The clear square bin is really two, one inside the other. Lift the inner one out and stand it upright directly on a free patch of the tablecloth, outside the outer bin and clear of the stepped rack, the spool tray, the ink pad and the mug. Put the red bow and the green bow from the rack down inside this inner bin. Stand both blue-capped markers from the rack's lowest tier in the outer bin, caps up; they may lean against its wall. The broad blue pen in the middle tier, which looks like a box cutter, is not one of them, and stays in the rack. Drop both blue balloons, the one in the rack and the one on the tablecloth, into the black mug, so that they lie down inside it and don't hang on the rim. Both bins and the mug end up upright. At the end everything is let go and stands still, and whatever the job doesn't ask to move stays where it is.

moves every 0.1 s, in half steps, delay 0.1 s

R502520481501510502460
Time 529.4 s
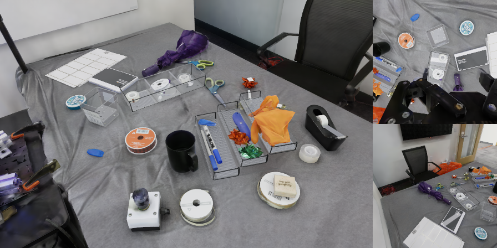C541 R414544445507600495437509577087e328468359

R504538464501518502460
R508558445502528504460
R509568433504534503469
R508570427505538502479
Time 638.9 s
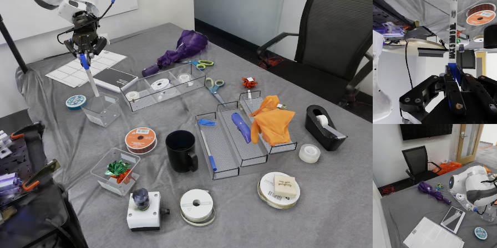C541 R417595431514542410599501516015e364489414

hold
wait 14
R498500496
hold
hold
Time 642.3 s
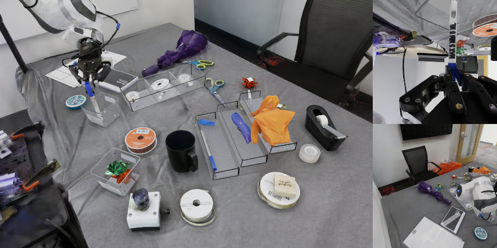C541 R419612417513542410599502515015e365492416

R518524491e483516524
R514522493
R512520494
R514520493
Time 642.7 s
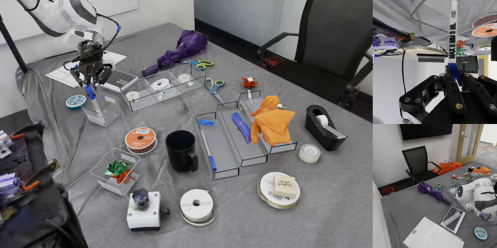C541 R420614416514542410599500515015e364492418

R515518490
R516518487e488514520
R515516490e488514520
R513514495
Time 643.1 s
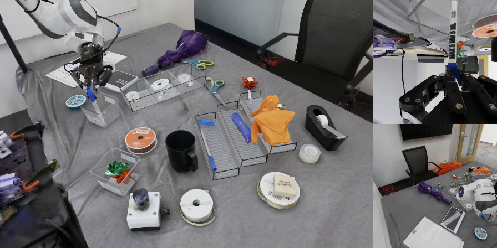C541 R421615414513543411599500515015e363492418

R509512500
R510512502
R512512501
R512512501
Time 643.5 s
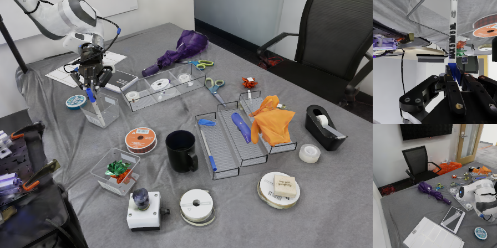C541 R420615414514542410599500515015e362493419

R512510501
R508508503
R505504506
R504500507
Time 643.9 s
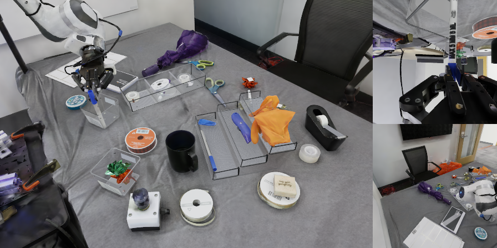C541 R421617413514542410599501516015e362494420

R503498505
R502498504
hold
hold
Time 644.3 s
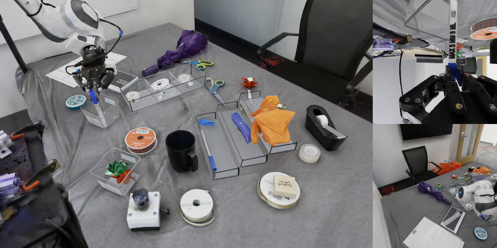C541 R422617414514542411599501516015e362494420

hold
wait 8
R499498498498500501517
R499498498498500501517
R500500500500500500517
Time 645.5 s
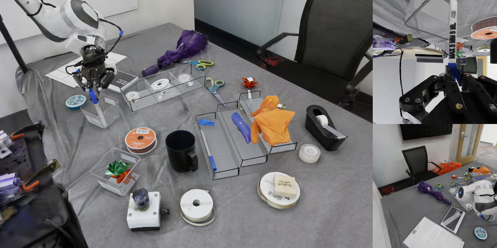C541 R422616414514542410599501516023e362494420

R501500502500500500509
hold
hold
hold
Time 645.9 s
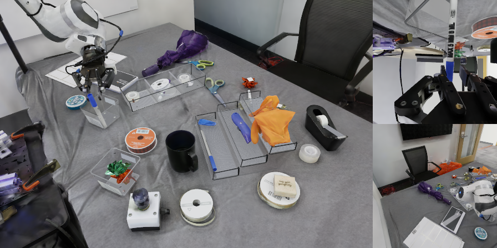C541 R422616414514542410599501516032e362494420

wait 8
R495486521
R492472542
R508462561506494504500
R526454570513488507500
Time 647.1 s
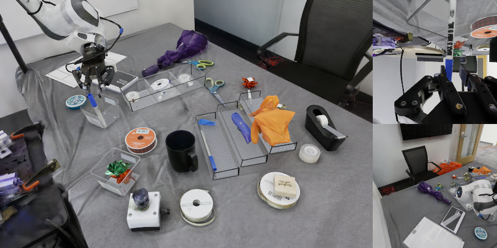C541 R422614418514542410599502517032e362494420

R555466546519480511500
R576474517523474515500e497460459
R574484496522476513500e500458455
R582494481525474514500
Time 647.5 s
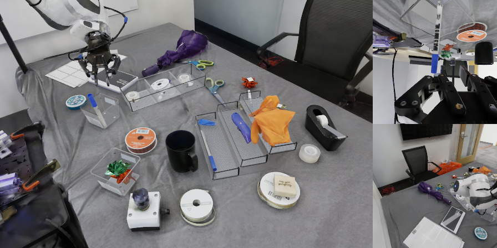C541 R431610425519550415596507526032e362492418

R584500475528470515500
R570502478527472513500
R571500477528472515500
R575498480530468516500
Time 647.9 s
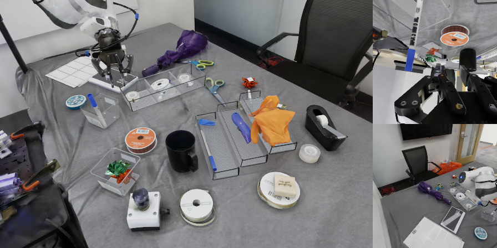C541 R444611423524560424592510537032e365489413

R563498484527472513500
R565498483528470515500
R570498483530468514500
R558500486527472513500
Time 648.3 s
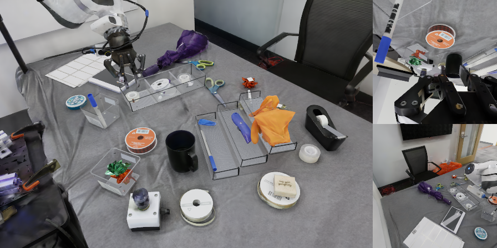C541 R456611421528571435586512550032e368485407

R563498484527470513500
R569498485528468515500
R557498489526472511500
R563498486527470513500
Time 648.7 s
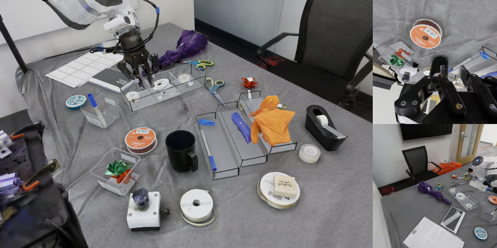C541 R468612419530580447578511562032e372484402

R566500489528470515500
R554500495525474514500
R561498496528472515500
R570498501530470514500
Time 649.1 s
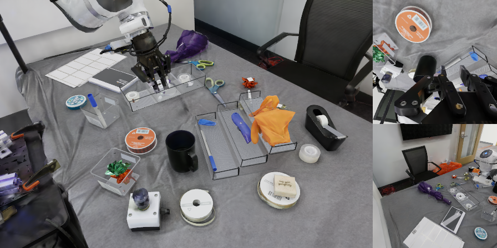C541 R479612416529587461568510572032e377484397

R563500504527474513500
R572502500526474511500
R579506500527472513500
R572510504523474511500
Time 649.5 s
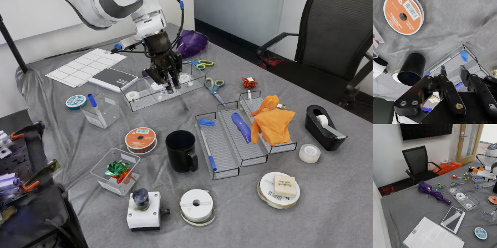C541 R489611414525594476558505581032e383485391

R580522502523474511500
R584534502523474511500
R579538505522476509500
R576556504519478506500
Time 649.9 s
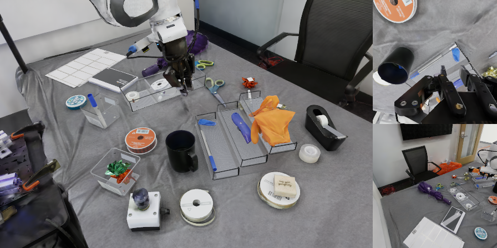C541 R499614413520598490547499588032e391489387

R570572505516482505500
R556568510513486503500
R544570511510490502500
R535566511506494499500
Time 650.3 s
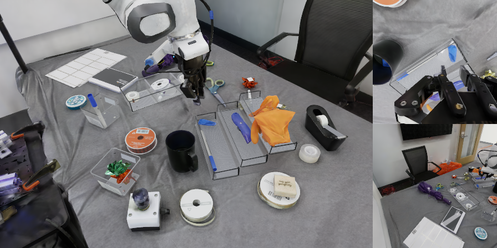C541 R506623412516599498541495591032e399497384

R527558513505496497500
R522548512
R518540509
R514532506
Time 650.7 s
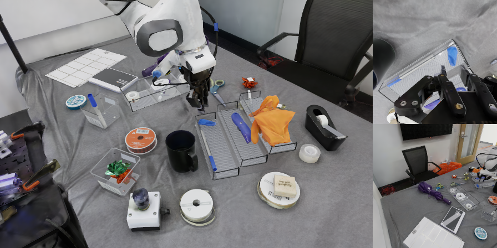C541 R509631412515599499539495592032e404502384

R512528505
R512524505
R510524506
R510524506
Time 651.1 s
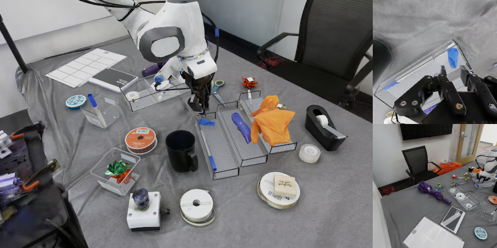C541 R509634412515599500539494592032e406505385

R509524504
R509518504
R509512504
R509506504
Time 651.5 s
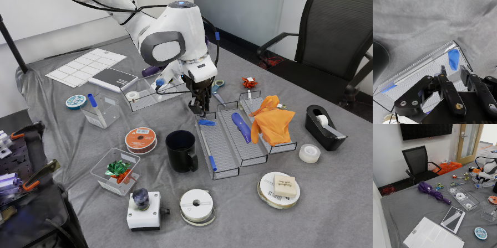C541 R510636413515599500539494592032e406506385

R506504504
R506504504
R504504504
R502504504
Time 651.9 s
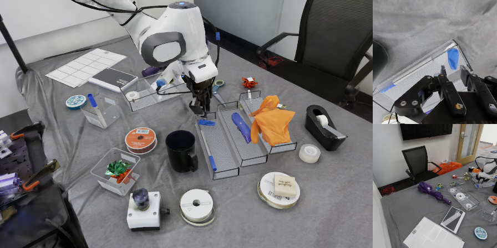C541 R510636413516599500539494592032e407507385

R501504502
hold
hold
hold
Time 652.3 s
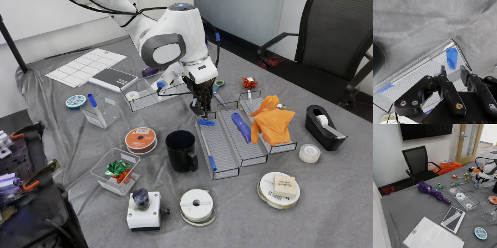C541 R511637413517599501539493592032e407507385

hold
R497498499
R497498499
R497498499
R497498499
R497498499
R497498499
R497498499
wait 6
R501504497505496497506
R505510497512492496506
R506520495512492496500
R508526494510494497500
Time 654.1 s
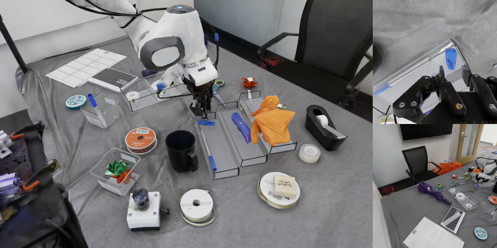C541 R511638413519598505537488592038e408507383

R510532497505496497500
R509538504
R509536509
R509534509
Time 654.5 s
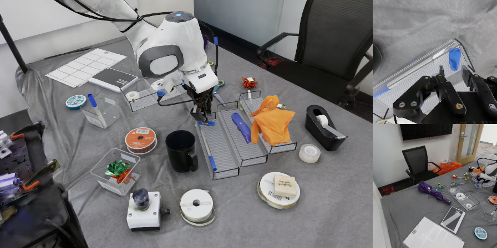C541 R511641412519598507535486593038e409508381

R513532507
R516528505
R518528504
R519528506
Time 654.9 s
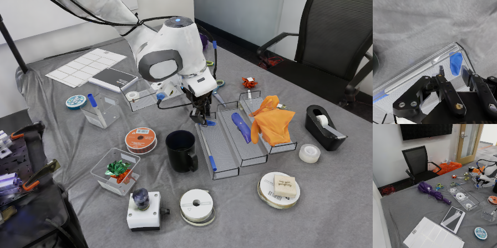C541 R510643412519598508535486593038e410510381

R521528505
R522528507
R522524507
R521522505
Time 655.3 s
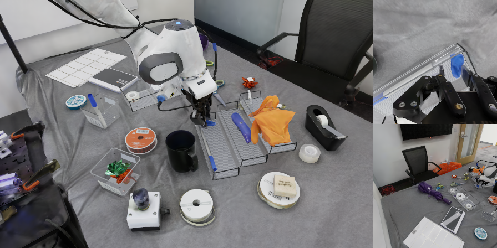C541 R510645413519598508535486593038e410511381

R521518505
R519516506
R518514504
R518514504
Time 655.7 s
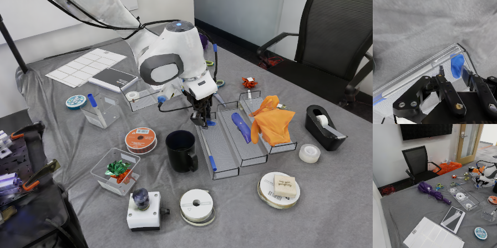C541 R511645413519598508535486593038e411512381

R515514503
R511512504
R505508502
hold
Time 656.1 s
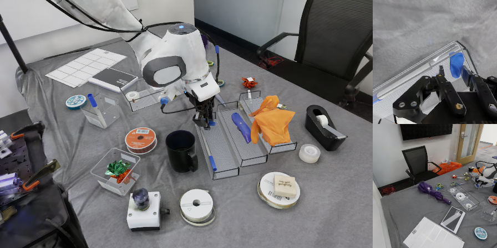C541 R513647413520598508535485593038e412514382

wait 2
R496500500
R496500500
R496500500
R496500500
R496500500
R496500500
R496500497
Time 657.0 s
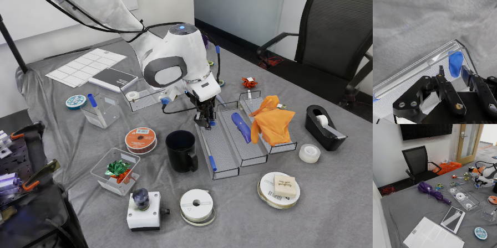C541 R513647414520598508535485593038e412514382

R496500497
R496500496498500501462
R496500496498500501462
R496500497498500501466
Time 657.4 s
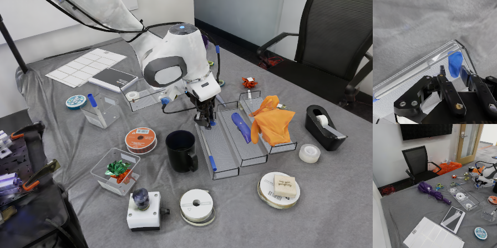C541 R513647414520598508535485593025e412514382

R496500497498500501475
R496500497498500501484
R498498496498500501485
R498498496498500501485
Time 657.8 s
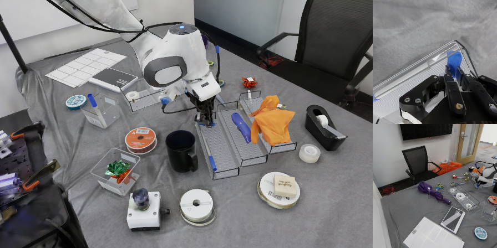C541 R513647414520598507534486593015e412514382

R498498496
R498498496
R498498496
R498498496
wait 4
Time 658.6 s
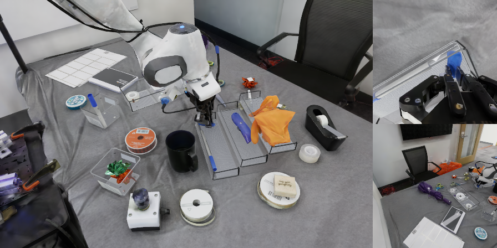C541 R513647413519598507534487593015e412514382

hold
hold
R496476497
R491454496
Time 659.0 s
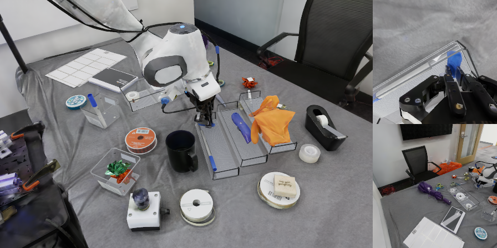C541 R513647413519598507534487593015e411513382

R487412493502506499490
R482376491502512499490
R478352488501520502490
R474342484499524503490
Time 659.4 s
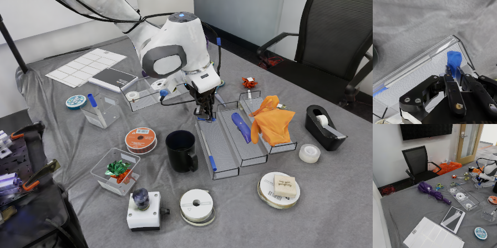C541 R513635411519598505539487591015e407506381

R462356461498532501490
R451376439498536501490
R442420422498534501490
R439456414500528500490
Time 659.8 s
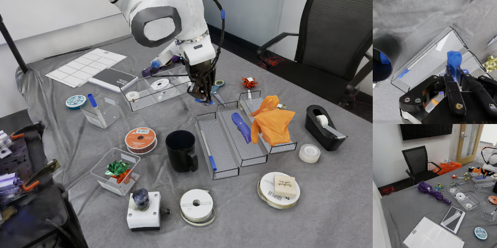C541 R510615404519598500555489583015e399494380

R441480418500524500490
R442494422500522500490
R449496425501520497490
R456496430502518495490
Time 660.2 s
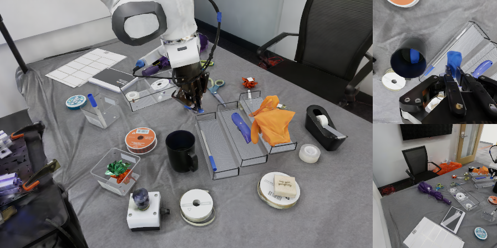C541 R501614389515599496565493575015e393488377

R463498431504518494490
R469500439504516494490
R476502447503512492490
R482500460503510492490
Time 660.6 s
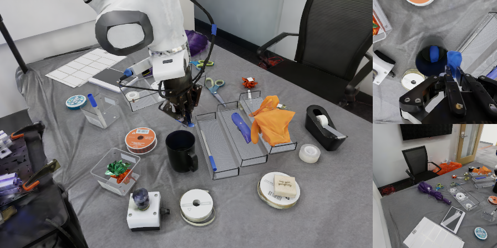C541 R495616378514599493573495569015e390485374

R488498472503508492490
R496500484503504492490
R503502492503502492490
R506506495503500492490
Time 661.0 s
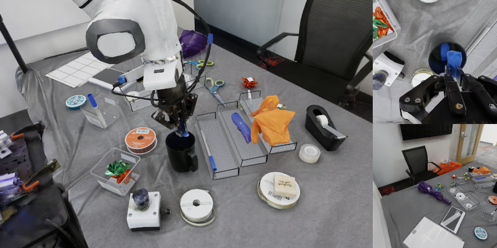C541 R492618373513599493575495565015e389484373

R509506495503500492490
R511508495503500492490
R513510495503502492490
R515512495503500492490
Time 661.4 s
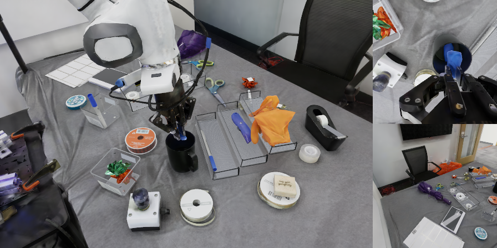C541 R491619371513599492576495564015e389484373

R518508500502500490490
R519506502502498490490
R521504505503498492490
R521502505503498492490
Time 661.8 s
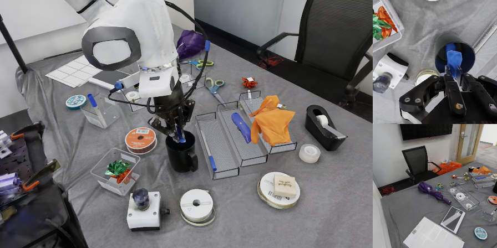C541 R490620370513599492577495564015e390484372

R521502505503498492490
R521502505503498492490
R516504505504498494490
R512504505
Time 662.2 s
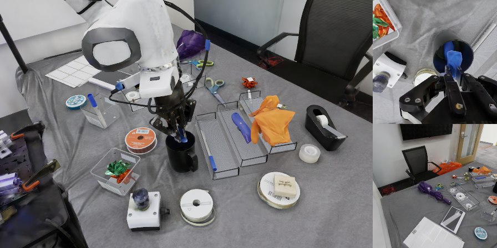C541 R492620370516598493576493564015e390485372

R507502505
R504500503
R502498504
hold
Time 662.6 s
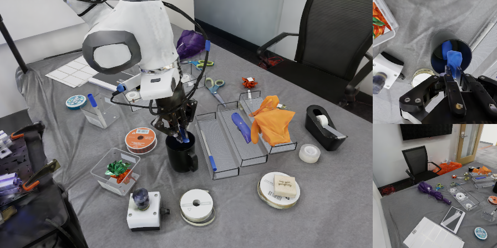C541 R493621371517598493576491564015e391485372

hold
hold
hold
hold
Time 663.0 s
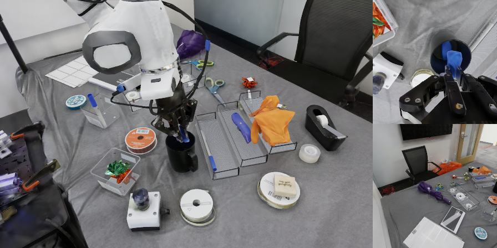C541 R493621371517598494576491565015e391485372

R501508502
R500514504
R498520505
R500520504
R501522502
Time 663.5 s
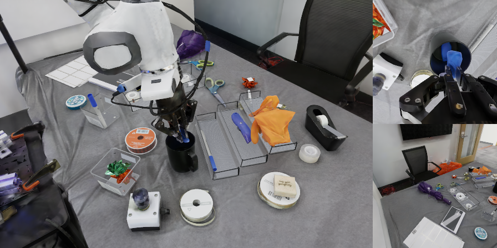C541 R492622372516598494576491565015e391486372

R501522502
R503522501
R503522501
R503518501499502498517
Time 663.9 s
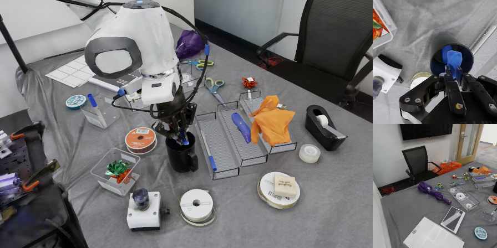C541 R492624372516598494576491565015e392487372

R503512501499502498517
R503508501499502498517
R503504501500502500508
R502504499
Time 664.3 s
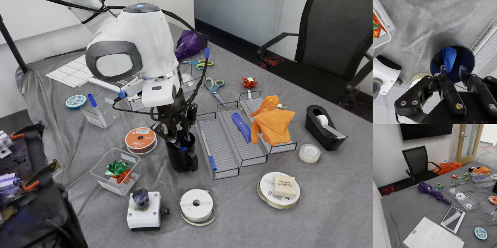C541 R492626372517598494576491565032e393487373

R502504499
R500504500
hold
hold
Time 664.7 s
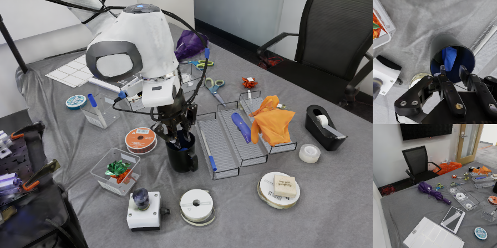C541 R492626372517598494576491565032e393487373

hold
hold
hold
hold
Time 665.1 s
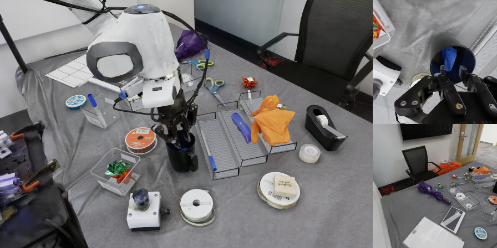C541 R493626372517598494576491564032e393487373

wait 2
R501474502
R502448504
R514446527496514493512
R521450550495530489512
R525466571494540488509
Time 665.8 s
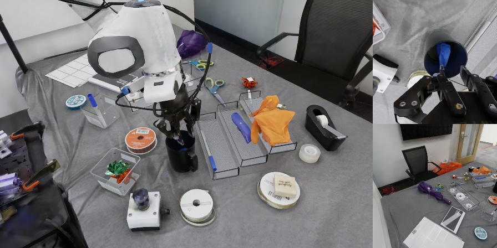C541 R497621374521598493580487559043e392487375

R528482582493544486500
R535494579490546485500
R543504572489548483500
R549518565487548484500
